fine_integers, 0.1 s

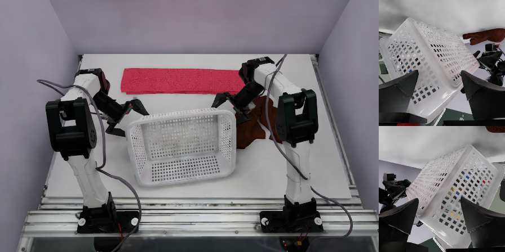R 332 -74 134, -38 63 -68, -77 -62 -14, 83. L 297 206 141, -25 -67 -70, 87 -47 13, 83. Camera -166 32 953, 50 0 -87, 0 -100 0
33249,-7418,13409,-23060,10124,9048,8300,29717,20571,14140,21908,12254,-8086,8300

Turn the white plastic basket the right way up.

33654,-5336,14032,-22442,10611,9851,8300,32032,18019,14577,20712,12716,-8789,8300
